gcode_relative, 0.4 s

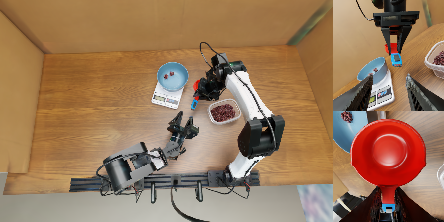R 367 -117 165, 3 46 -88, -33 -83 -45, 18. L 270 -56 166, 92 -40 -1, -35 -80 -48, 50. Camera 31 26 908, 34 0 -94, -4 -100 -2

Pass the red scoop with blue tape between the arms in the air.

T1 G91 G1 X0.9 Y0.0 Z-0.2 A0.1 B0.0 C-0.3 S5.8
T2 G91 G1 X0.2 Y-1.2 Z-0.5 A0.4 B0.1 C0.1 S49.6
